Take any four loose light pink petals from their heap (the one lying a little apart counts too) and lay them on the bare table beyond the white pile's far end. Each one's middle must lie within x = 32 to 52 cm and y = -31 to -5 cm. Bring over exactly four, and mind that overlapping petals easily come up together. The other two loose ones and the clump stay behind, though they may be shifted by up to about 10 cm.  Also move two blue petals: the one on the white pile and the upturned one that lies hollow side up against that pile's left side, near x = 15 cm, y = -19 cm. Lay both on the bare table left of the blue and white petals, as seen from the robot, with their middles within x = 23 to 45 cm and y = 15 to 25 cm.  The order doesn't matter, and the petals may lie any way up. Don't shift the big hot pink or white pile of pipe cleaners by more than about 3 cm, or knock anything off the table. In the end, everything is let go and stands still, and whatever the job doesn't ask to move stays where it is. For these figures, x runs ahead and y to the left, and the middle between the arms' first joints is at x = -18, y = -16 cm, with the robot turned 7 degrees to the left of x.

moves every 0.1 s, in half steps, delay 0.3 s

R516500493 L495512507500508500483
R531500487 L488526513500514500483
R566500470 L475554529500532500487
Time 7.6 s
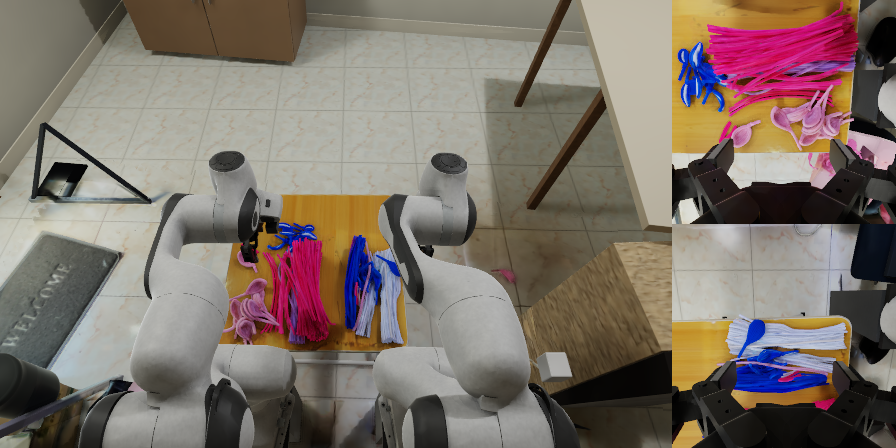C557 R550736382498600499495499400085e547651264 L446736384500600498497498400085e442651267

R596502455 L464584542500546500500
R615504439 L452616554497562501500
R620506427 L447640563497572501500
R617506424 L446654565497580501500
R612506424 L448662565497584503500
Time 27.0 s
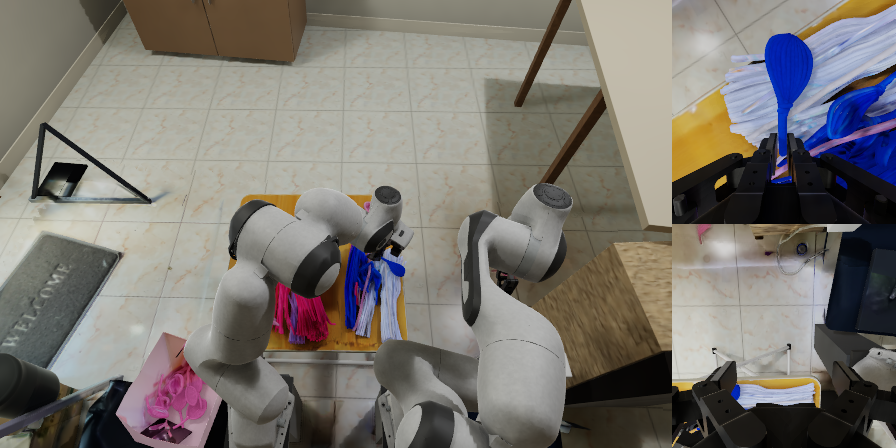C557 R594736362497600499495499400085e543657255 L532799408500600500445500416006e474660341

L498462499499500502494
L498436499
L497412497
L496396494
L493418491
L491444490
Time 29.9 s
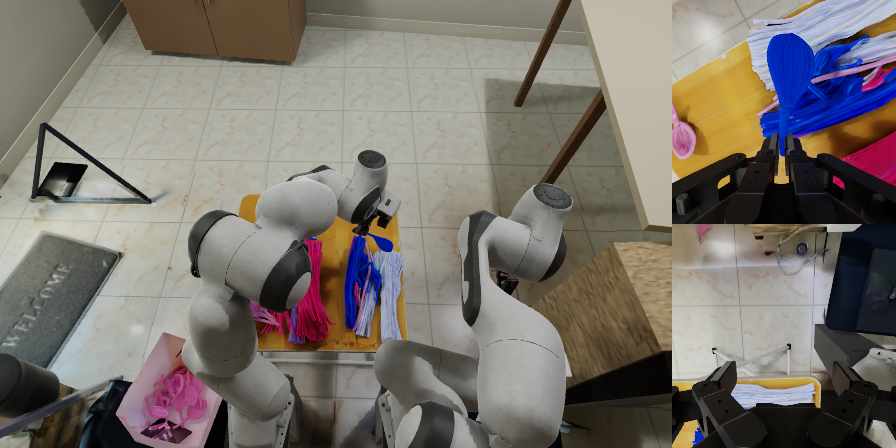C557 R594736362497600499495499400085e543657255 L513769419499600500453500412006e460650331

L344514571496492490494
L347518574496492490494
L348518583497492490494
L349520592497492490494
L351520597497490490494
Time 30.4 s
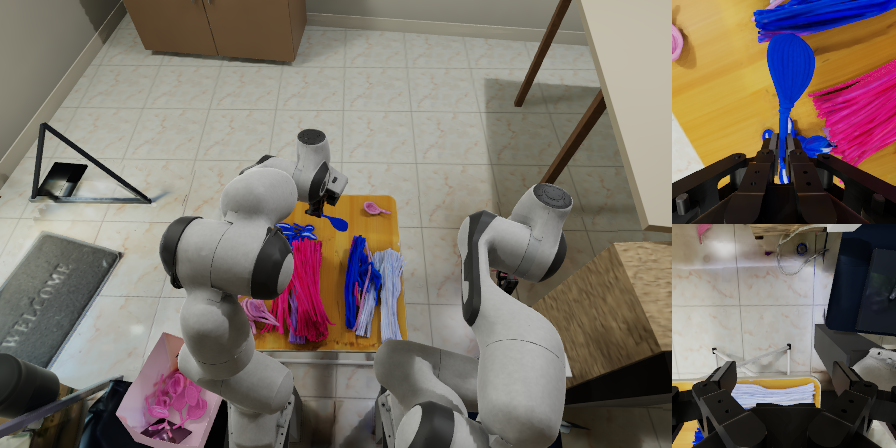C557 R594736362497600499495499400085e543657255 L478768432501600499460499408006e452649333

L349522601497490492494
L351532604497492492494
L350542606497492492494
L362576602497492490494
L372606599499492491494
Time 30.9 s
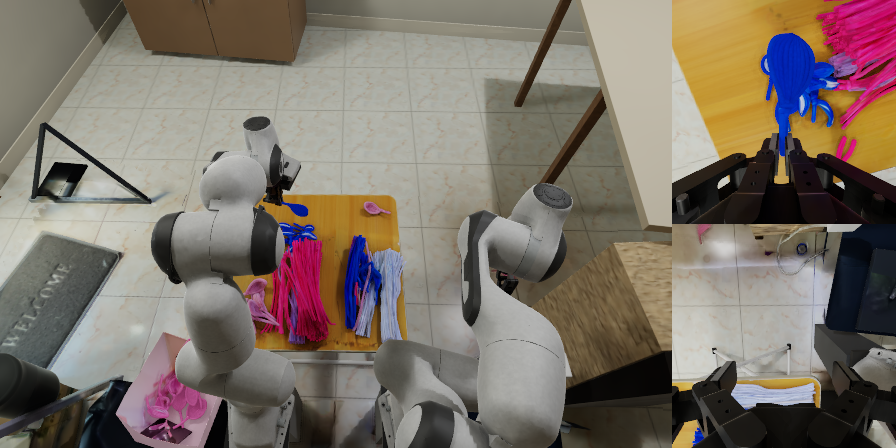C557 R594736362497600499495499400085e543657255 L446770446504600498469499405006e447654342

L404634584499494493494
L430650571499494493494
L460644562502496494494
L479630556506496496494
L491602548508500497494
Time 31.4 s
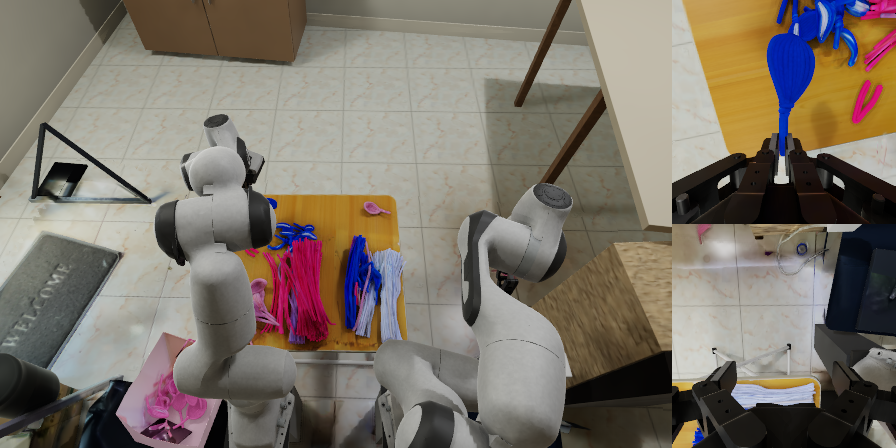C557 R594736362497600499495499400085e543657255 L423783456507600495477497403006e441663357

L494578543508502497494
L495550539510502497494
L494534536510502497494
L495522535510502497494
L496514531510502497494
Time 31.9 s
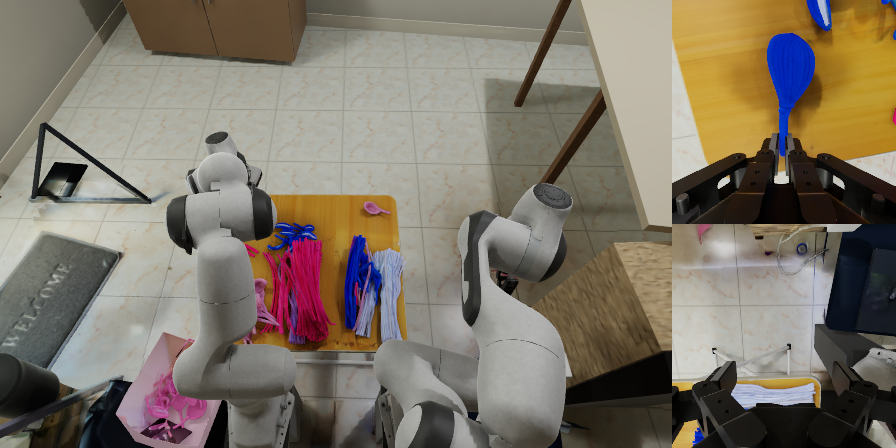C557 R594736362497600499495499400085e543657255 L419804460509599493480495402006e439676368

L497512529510502497494
L497512529510504497494
L496512526510504497494
L496514526510504497494
L496514522507502499494
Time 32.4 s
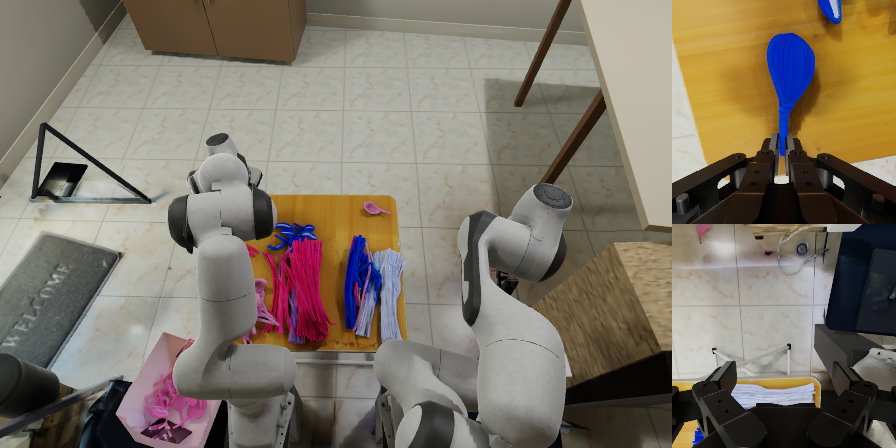C557 R594736362497600499495499400085e543657255 L419805461509599493480495402006e439678369

L498510514
L499506508
L500500504
hold
hold
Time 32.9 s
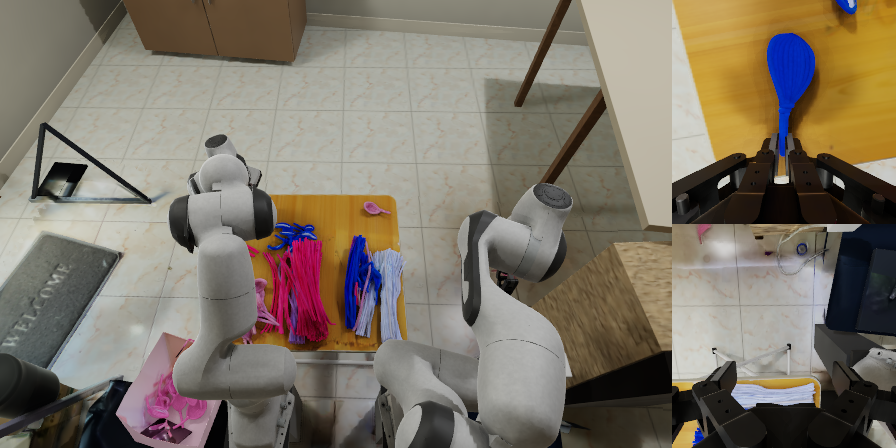C557 R594736362497600499495499400085e543657255 L418807463510599497479499402006e439679370

hold
hold
hold
hold
hold
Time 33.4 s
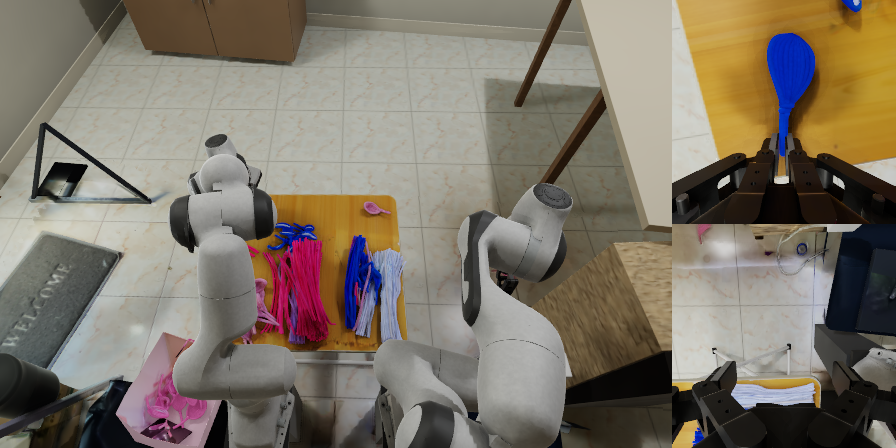C557 R594736362497600499495499400085e543657255 L418807464510600497478500402006e439680371

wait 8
L501500496498500499516
L501498496498500499516
L501498496498500499515
L501498496498500499506
L500482494
L500464494
L501428481496492500500
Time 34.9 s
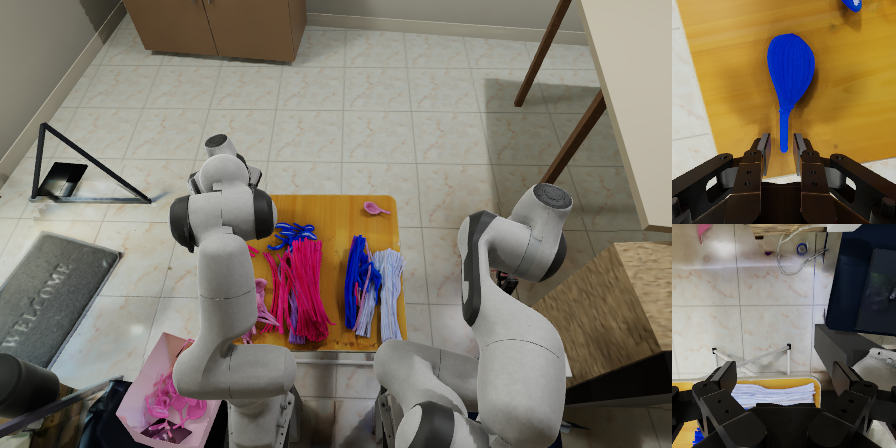C557 R594736362497600499495499400085e543657255 L418807464510600497478500402022e439679370

L502396468492486503500
L504374426487476506500
L506366388484470509500
L509392344480466511500
L513418313478464513500
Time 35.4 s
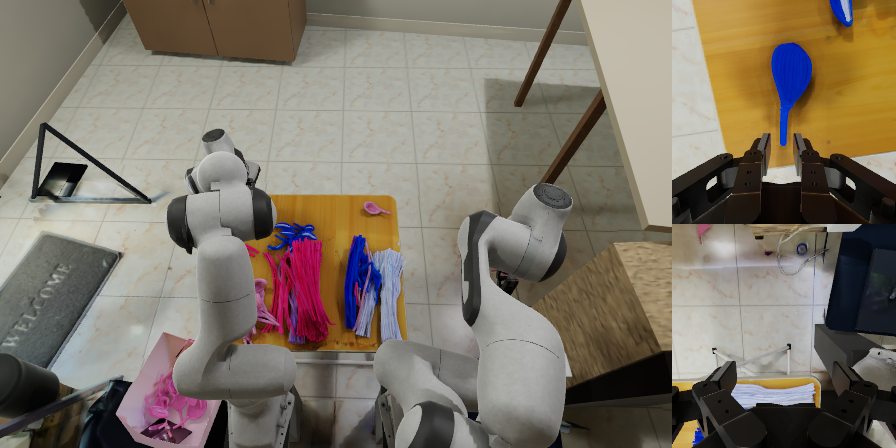C557 R594736362497600499495499400085e543657255 L419799464510599497483499401022e439675367

L514452294478462513500
L515476286478462511500
L515488286480462511500
L515492291482464512500
L515496297484464513500
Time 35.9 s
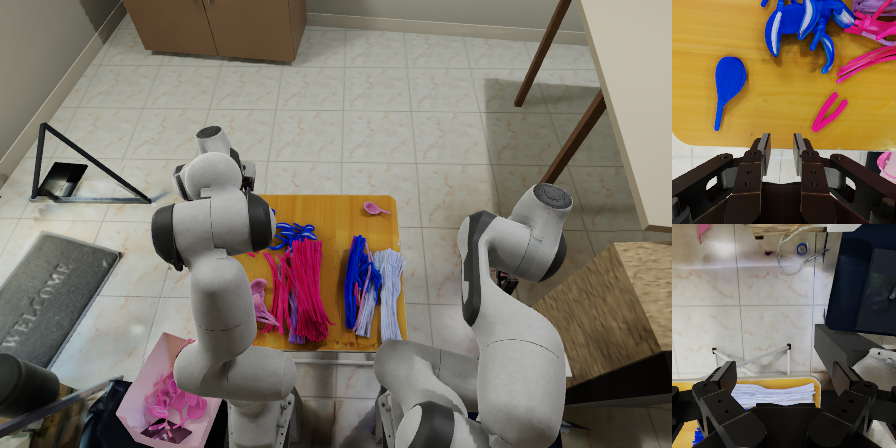C557 R594736362497600499495499400085e543657255 L420783439507599487506487401022e442658350

L514500303487464512500
L513508328491468511500
L510514353493472512500
L507520391496478511500
L504522420498482510500
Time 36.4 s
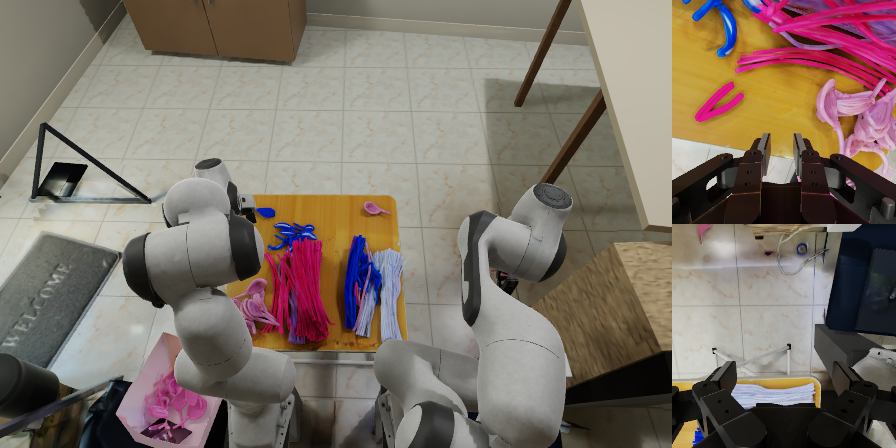C557 R594736362497600499495499400085e543657255 L423784399507596473533472410022e440647329

L498520452501488509500
L492514471501494507500
L488508487504498506500
L486502497504500506500
L487498501504500506500
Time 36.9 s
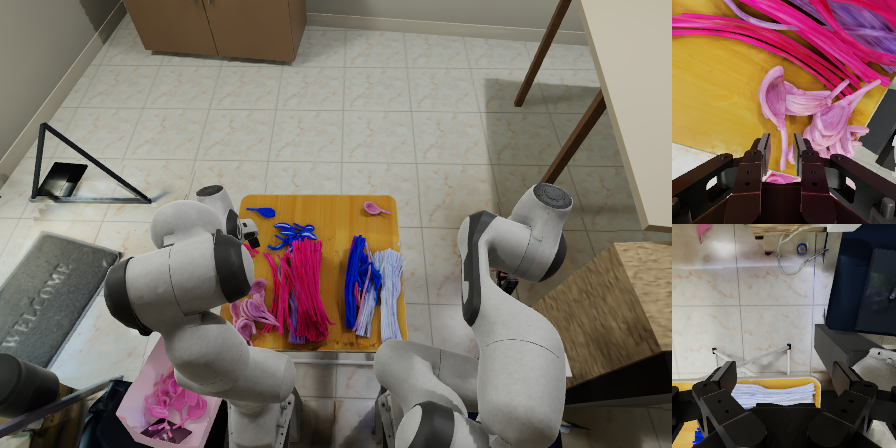C557 R594736362497600499495499400085e543657255 L426788383508595469544469416022e438645319

L488496504504500506500
L488496504504502506500
L488496504504502506500
L488498502
L493498501
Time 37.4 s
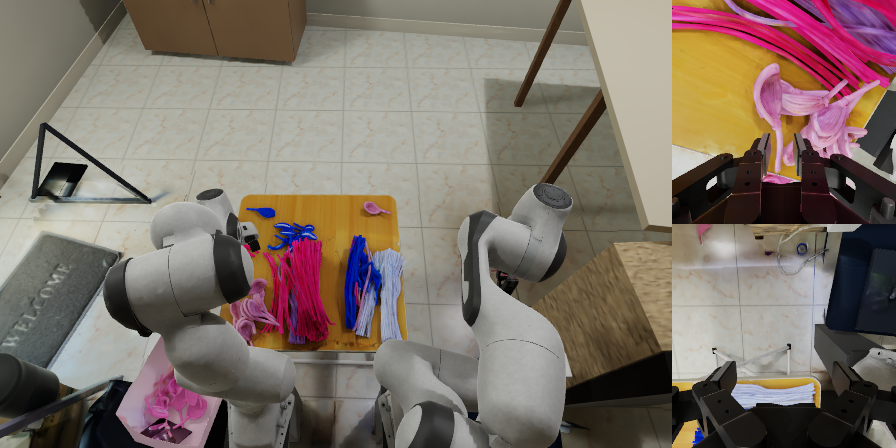C557 R594736362497600499495499400085e543657255 L426789382508595469545469416022e438645319

L496500500
hold
hold
hold
hold
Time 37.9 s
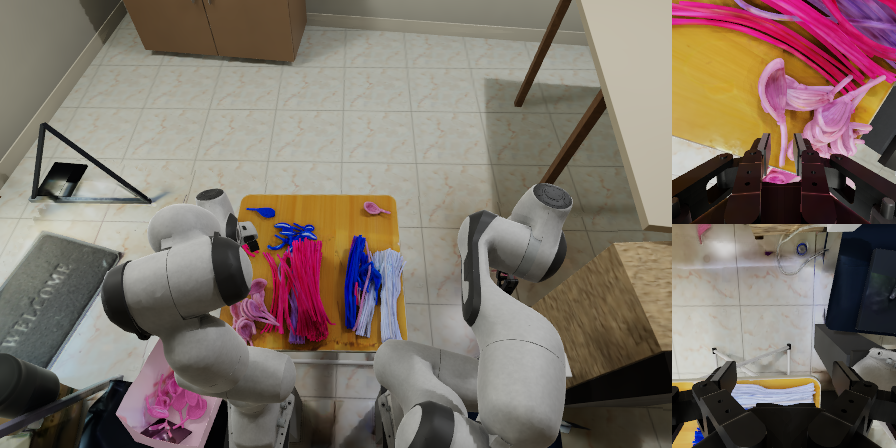C557 R594736362497600499495499400085e543657255 L424788382506596471545472416022e438644318

L502520494
L503540486
L506558481
L504572478
L505568483
L506558490
L508542497
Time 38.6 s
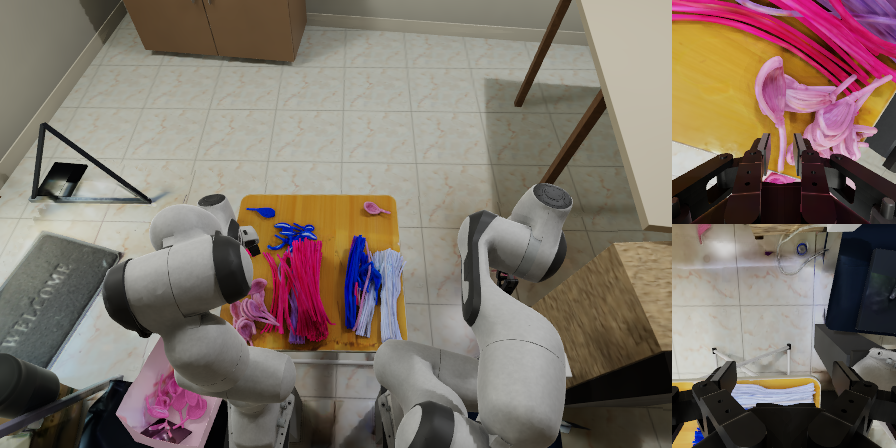C557 R594736362497600499495499400085e543657255 L424794380505596472546473415022e438645320

L509530504
L510518506
L510514506
L510510506
L510510506
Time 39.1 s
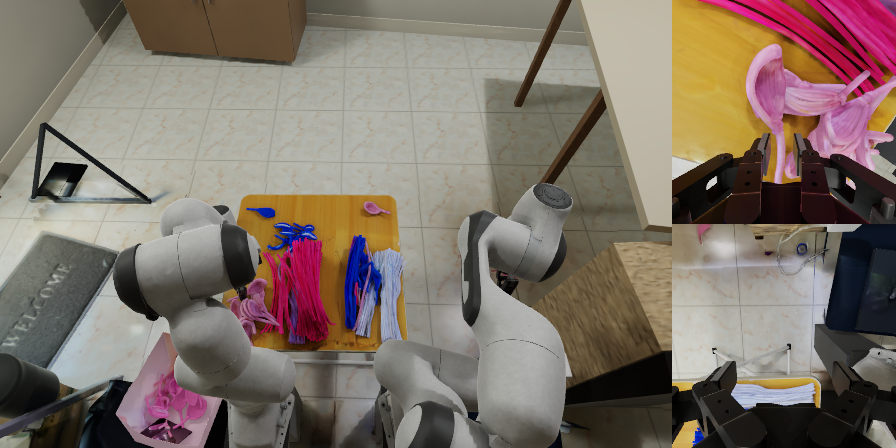C557 R594736362497600499495499400085e543657255 L424800377504596471547473416022e439646326

L510510506
L510510506
L508510507
L504508506
L502504505
L500502504
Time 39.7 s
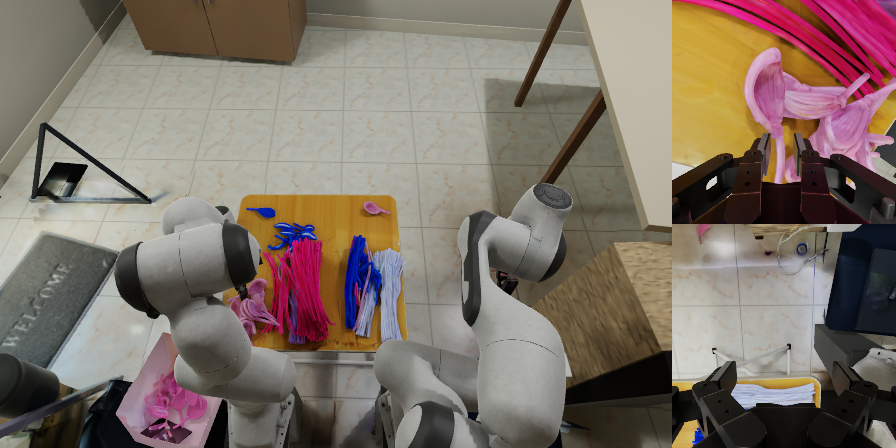C557 R594736362497600499495499400085e543657255 L425801378505596471546472416022e439647327

L500500504
hold
hold
hold
hold
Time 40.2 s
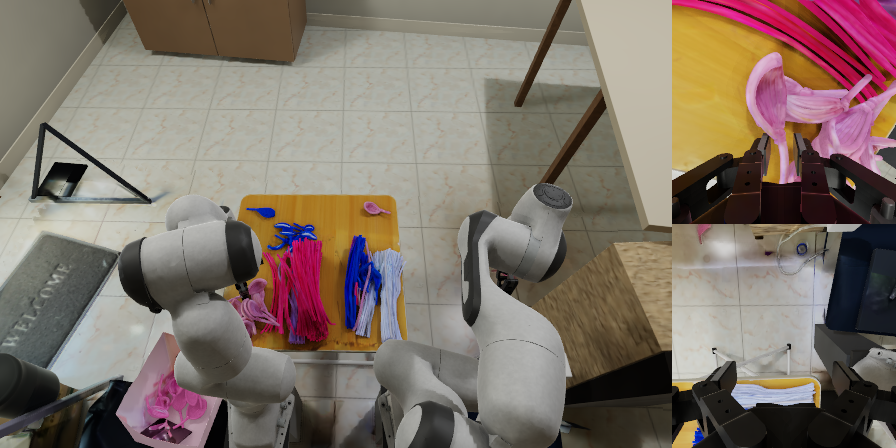C557 R594736362497600499495499400085e543657255 L425802378505595471545471416022e440647329

hold
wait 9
L501498498500498500478
L501496498500498500478
L501496498500498500482
L501496498500498500491
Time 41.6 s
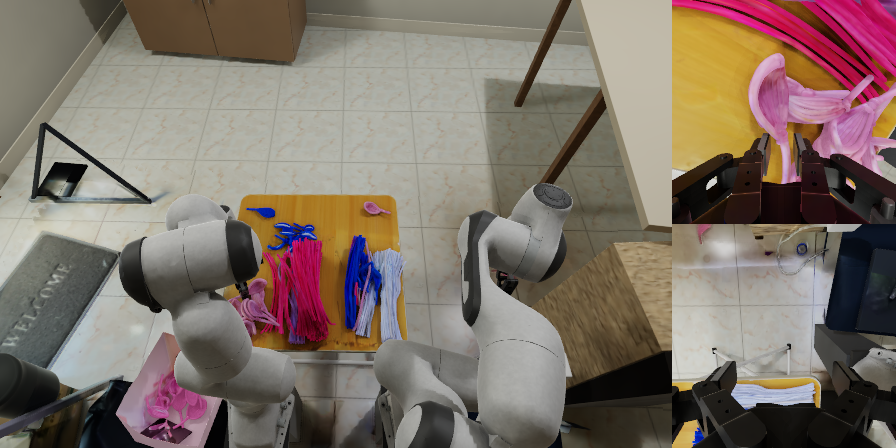C557 R594736362497600499495499400085e543657255 L425802379505596471545472415020e440647329

L500490500500498500494
L499484502500498500494
L497464507500498500494
L496444516
L491426522
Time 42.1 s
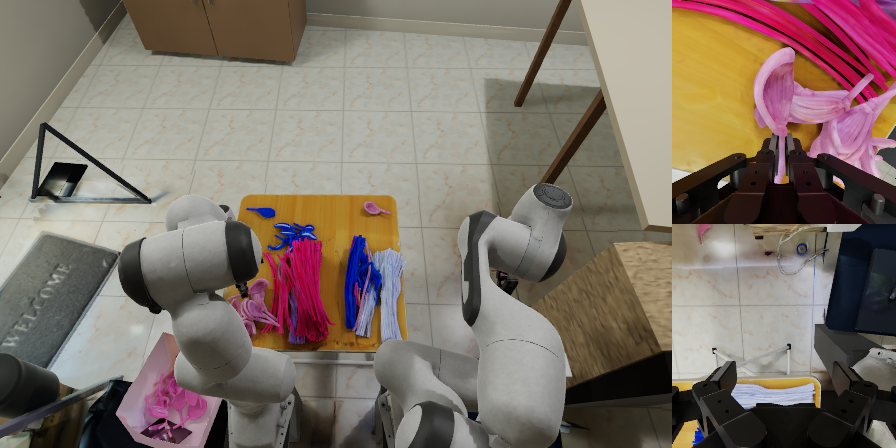C557 R594736362497600499495499400085e543657255 L425801379506595471545472415006e439647328

L487414527
L486434518
L485460509
L485484500500502506494
L483498495497502507494
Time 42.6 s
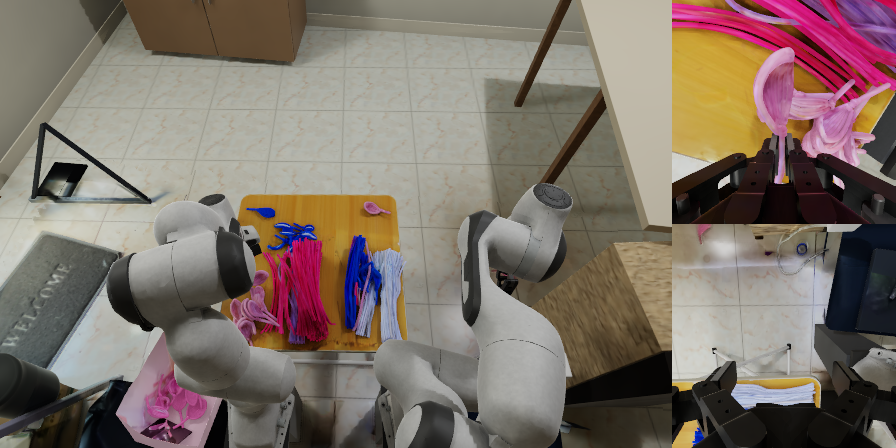C557 R594736362497600499495499400085e543657255 L426791382508595471546470416005e438645321

L483504495497502507494
L483504495497500507494
L486504497
L490504498
L494504500
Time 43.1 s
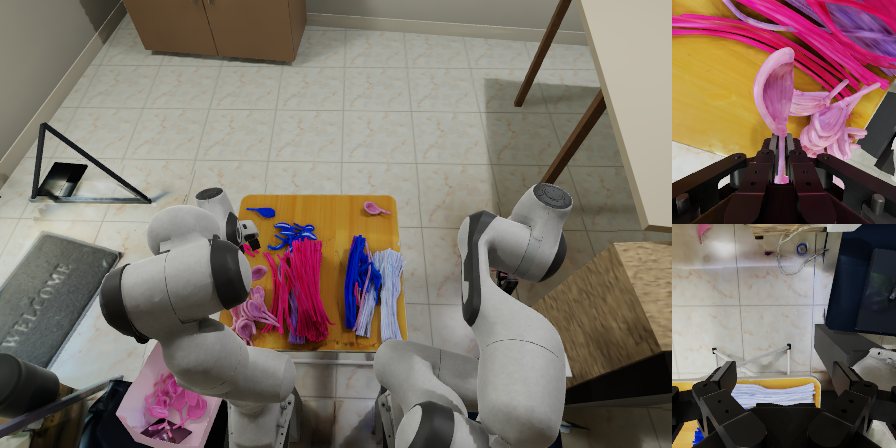C557 R594736362497600499495499400085e543657255 L426787383508596471545471416005e437644316

hold
hold
hold
hold
L500500504
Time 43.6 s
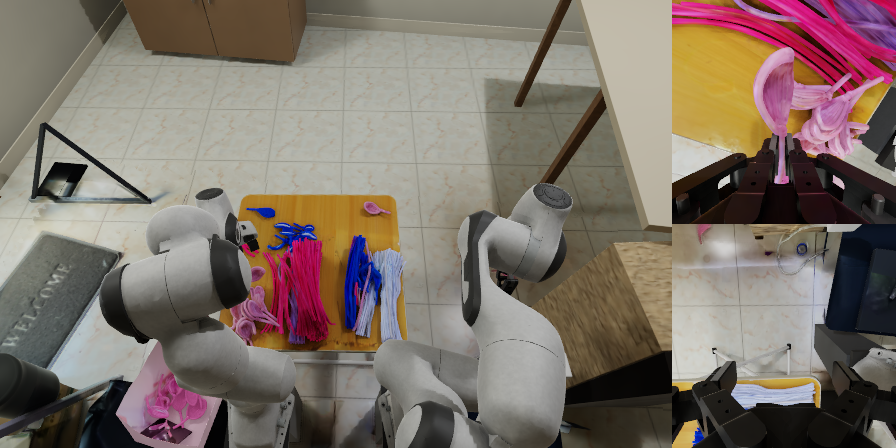C557 R594736362497600499495499400085e543657255 L424787382506595471546471416005e437644316

L500498504
L500498504
hold
hold
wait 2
L507484505500504500494
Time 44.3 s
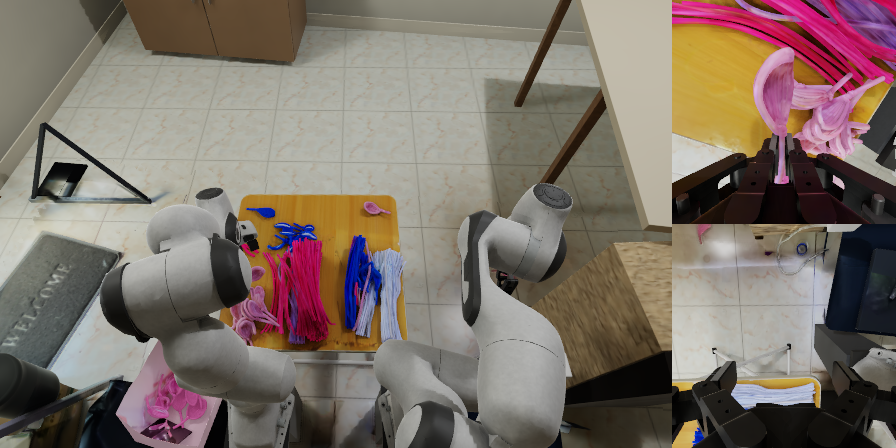C557 R594736362497600499495499400085e543657255 L424787383506595471546472416005e438644316

L511468509500506500494
L526436526501512498494
L542408541501516498494
L570394571501522498494
L595394596501526496494
L617422616501528496494
L632452628500528496494
L638488635496528494494
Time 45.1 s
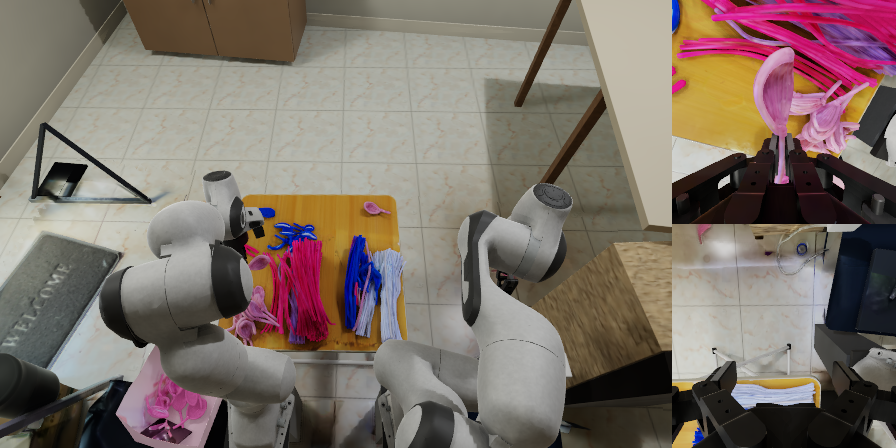C557 R594736362497600499495499400085e543657255 L430776390503595470538471412005e439644315

L637512641493526495494
L635526647493528495494
L633528651491528494494
L632524654492530493494
L631520656492530493494
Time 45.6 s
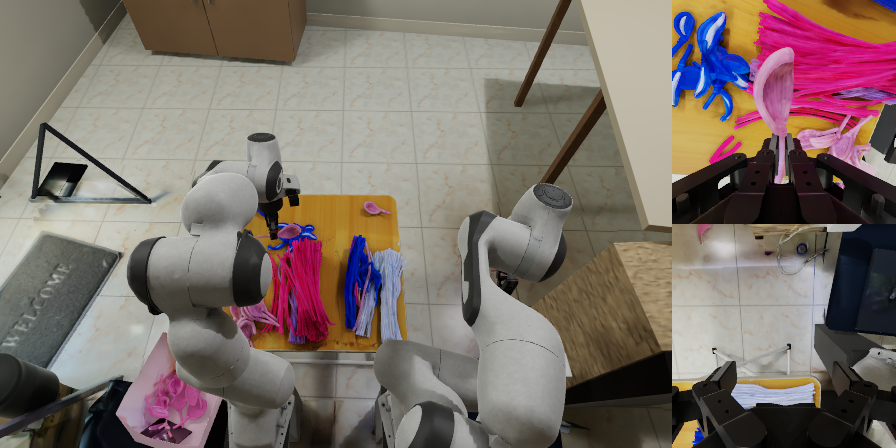C557 R594736362497600499495499400085e543657255 L456767415496596473520474405005e447648328

L631526656495530491494
L631534656495532491494
L624564647495532491494
L618592640494532493494
L594618615494530493494
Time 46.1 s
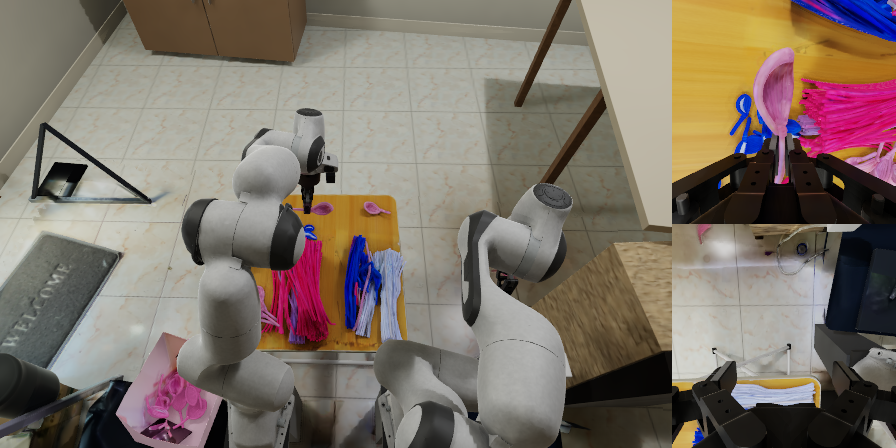C557 R594736362497600499495499400085e543657255 L477771438492596473504473404005e457660349

L572634594496528494494
L548626569498526495494
L530610553500524496494
L520578542501518496494
L515556538503514497494
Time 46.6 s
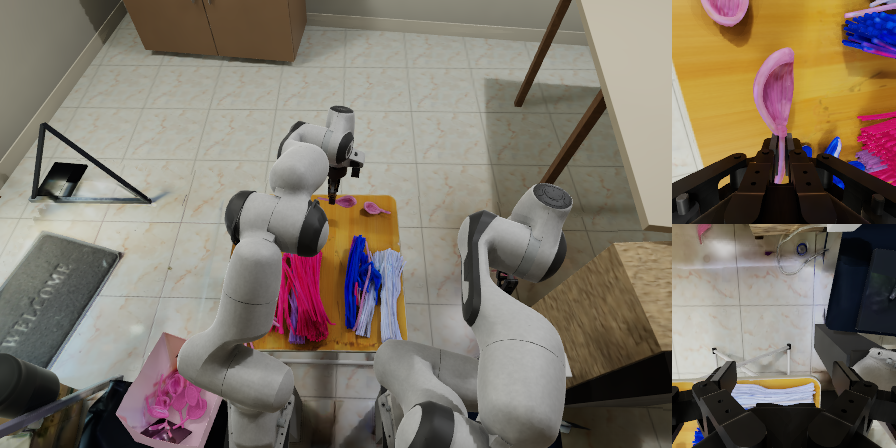C557 R594736362497600499495499400085e543657255 L496793457489595471487470405005e467684369

L512532535506510496494
L511518532506508496494
L508506529508508497494
L508500527508508497494
L507498525508506497494
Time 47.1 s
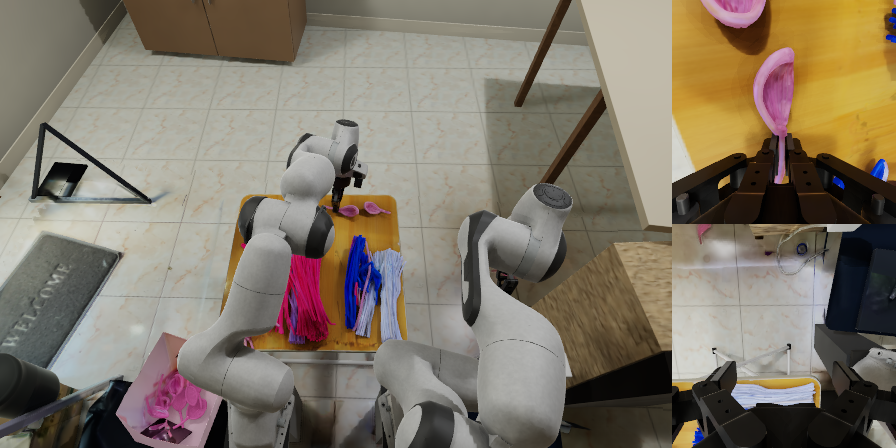C557 R594736362497600499495499400085e543657255 L497805459488595470482468407005e469696375

L507498525507506499494
L506500524505506498494
L506500522505506498494
L505500519505506498494
L503502514504504500494
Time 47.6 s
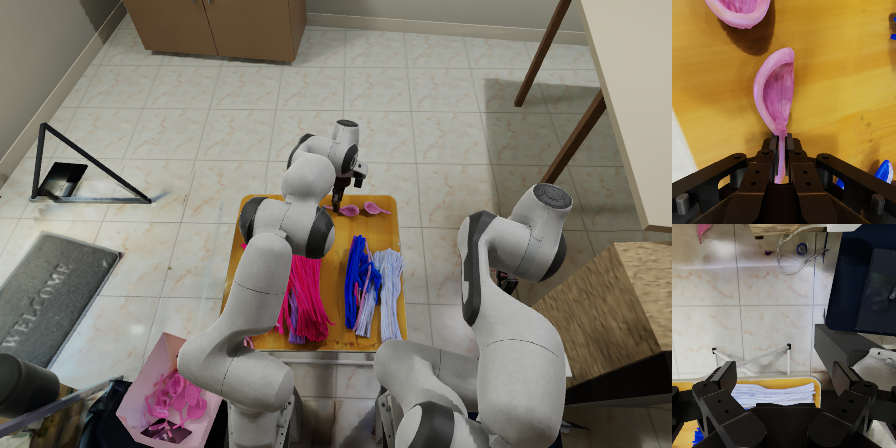C557 R594736362497600499495499400085e543657255 L498806460488595470481468407005e470697375

L501500507
hold
hold
hold
hold
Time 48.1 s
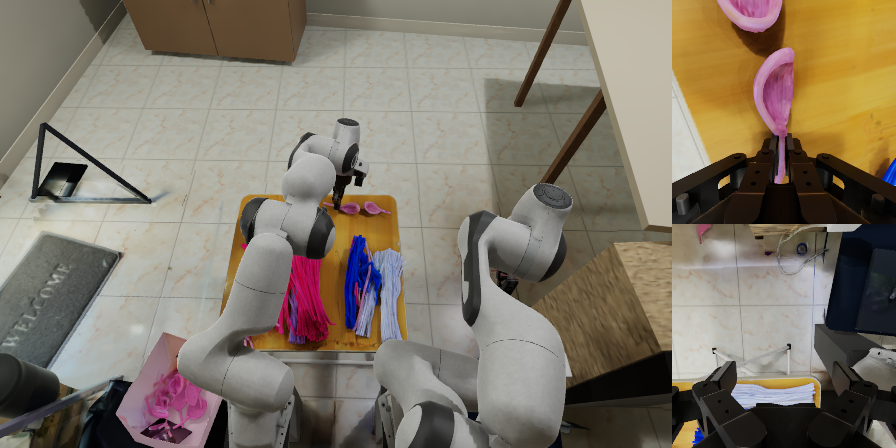C557 R594736362497600499495499400085e543657255 L499806463488596473479471407005e470698375

hold
L499500497500500500530
L499500497500500500530
L497500497498500499527
L497498497498500499519
L500482496498500499510
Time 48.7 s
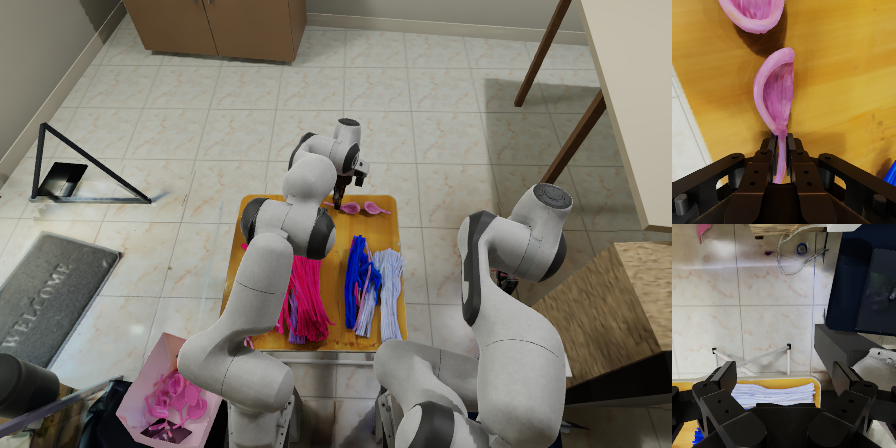C557 R594736362497600499495499400085e543657255 L499806463488596473479471407012e470698375

L501464492
L506426479500514496500
L512390466500530494500
L524370419502552490500
L535362376503568488500
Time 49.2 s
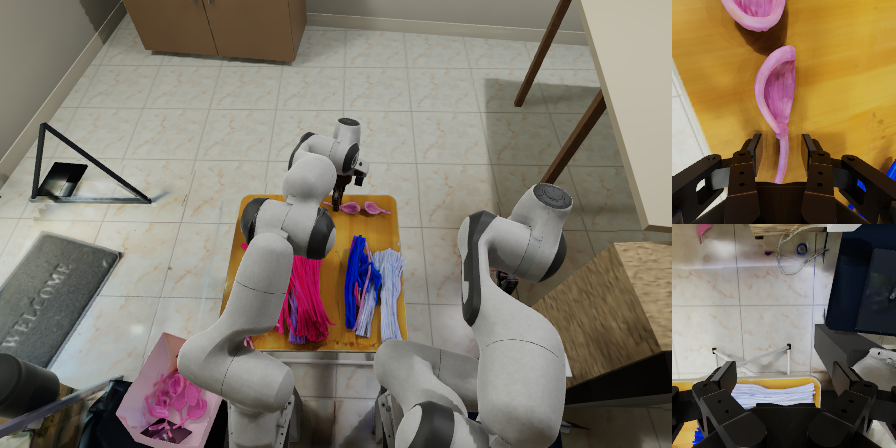C557 R594736362497600499495499400085e543657255 L499804464488596474477472407035e470695373

L547392329503578486500
L549422298504584484500
L546456277504586484500
L541478271506588485500
L535490273506588485500
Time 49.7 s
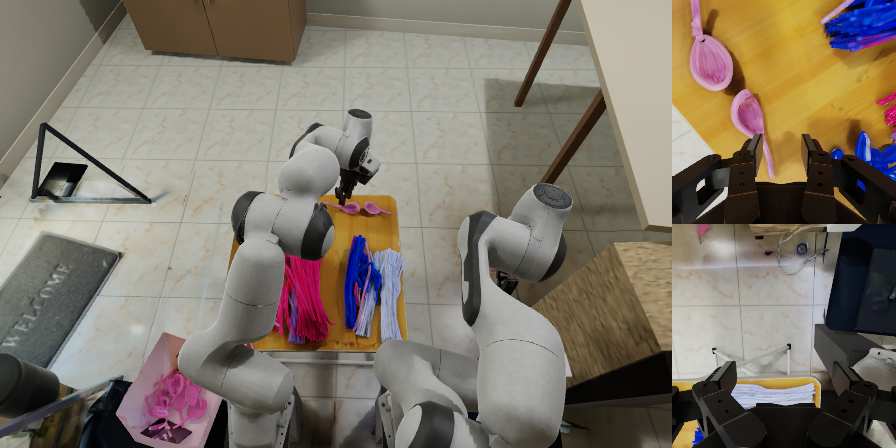C557 R594736362497600499495499400085e543657255 L507786454487598482445478420035e469678364

L531492278508586486500
L531496284509586484500
L531498288510586485500
L523506313510578487500
L516512336509568489500
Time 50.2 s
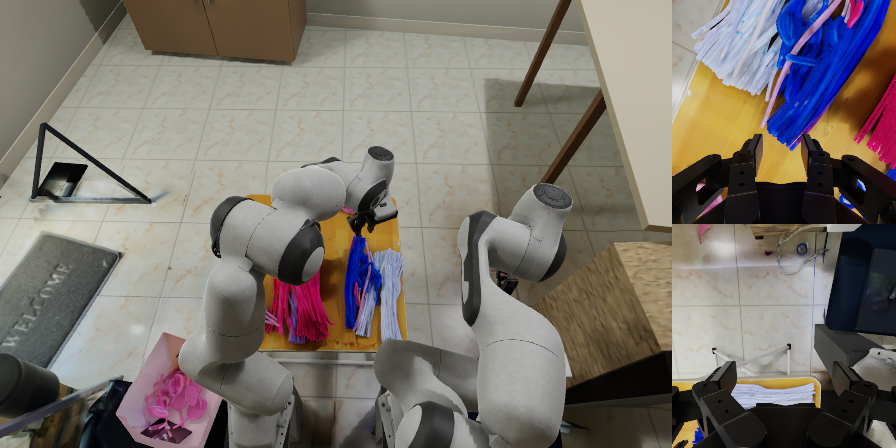C557 R594736362497600499495499400085e543657255 L520783418491599491408488461035e466658344

L504518372508552490500
L498522402506540491500
L490518434502528494500
L489512452501518496500
L487504469501510498500
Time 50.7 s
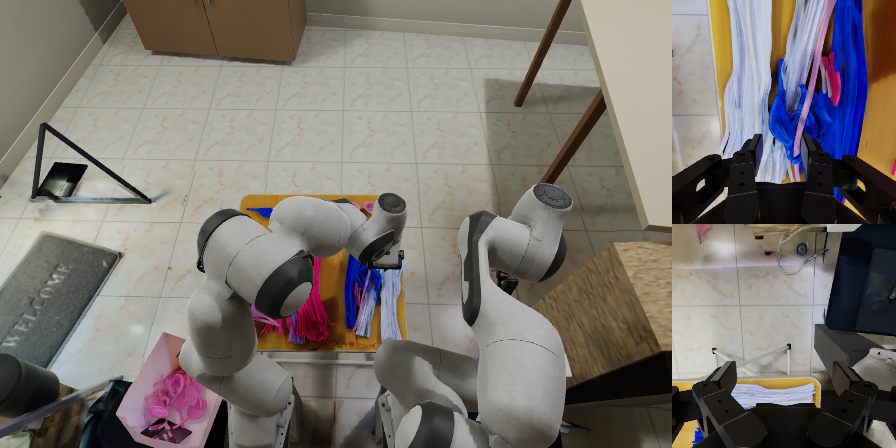C557 R594736362497600499495499400085e543657255 L528786390498600499400498506035e464650330

L488500476
L487496478
L487496478
L487496478
L487496478
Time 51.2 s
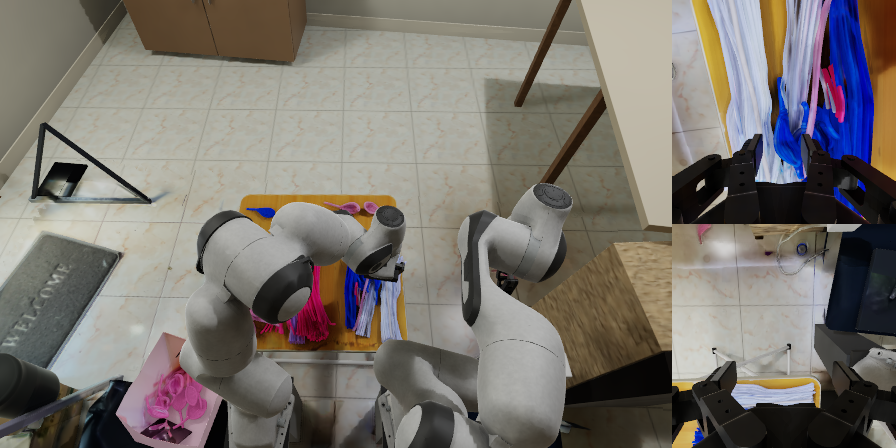C557 R594736362497600499495499400085e543657255 L529789385499600500401499516035e464649328

L489496480
L492496488
L494496493
hold
hold
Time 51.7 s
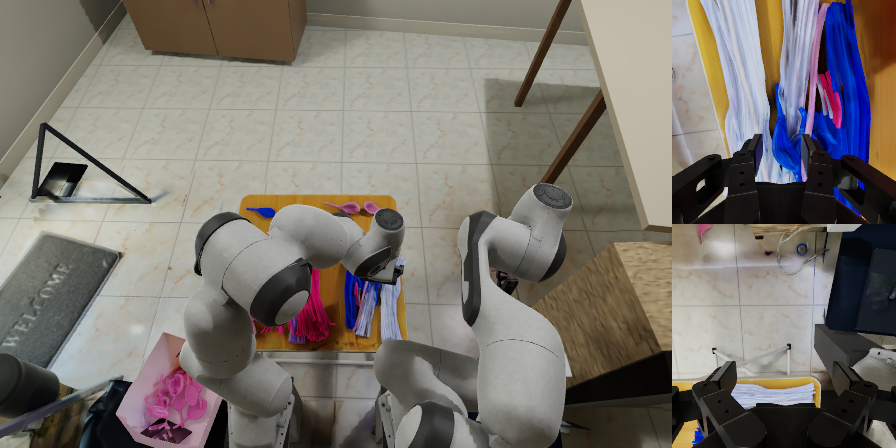C557 R594736362497600499495499400085e543657255 L527789383499600500401499517035e463649327

L501502503
L503502503
L503504503
L503504503
L504504501
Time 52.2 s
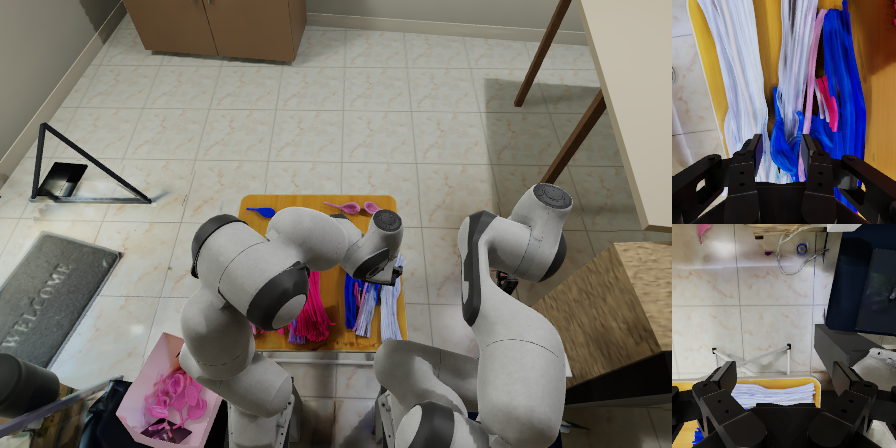C557 R594736362497600499495499400085e543657255 L527788382499600500401499516035e462648325

L504504501
L504504501
L504504501
L504504501
L503502503
L503502503
L503500503
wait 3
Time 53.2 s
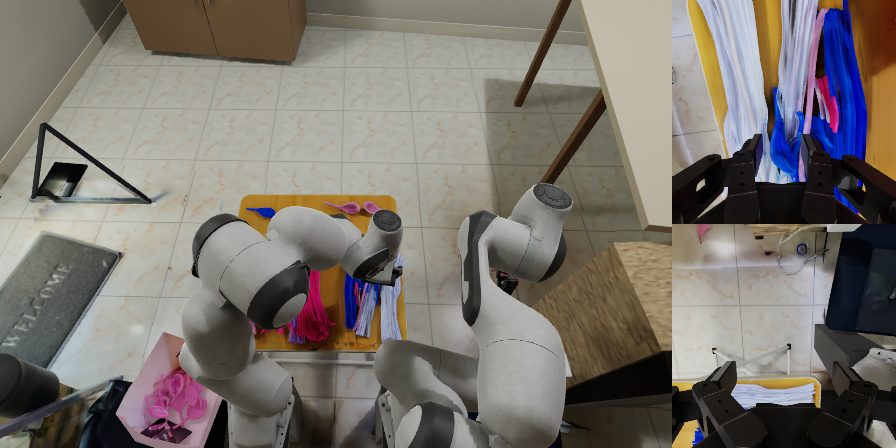C557 R594736362497600499495499400085e543657255 L527789382499600500401499516035e463648326

hold
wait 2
L500520500500500500487
L503538499500500500487
L503558499500498500490
L502572501
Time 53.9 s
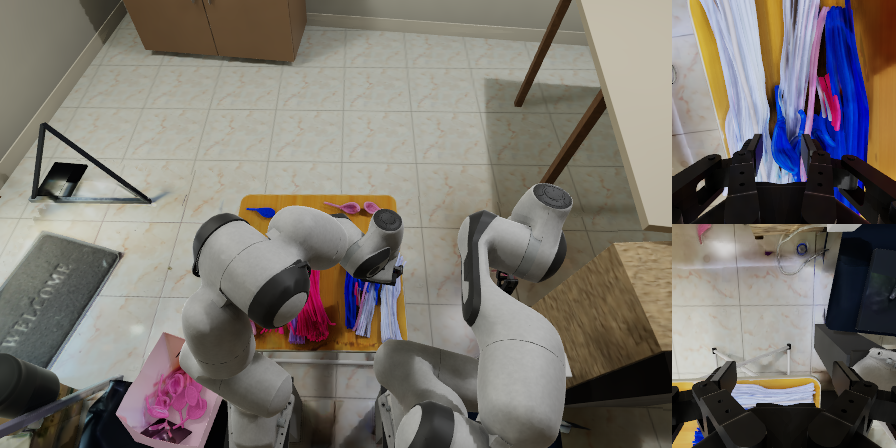C557 R594736362497600499495499400085e543657255 L527789383500600500401500516034e463649326

L499566504
L498556506
L500536506
L503520508
L504508506
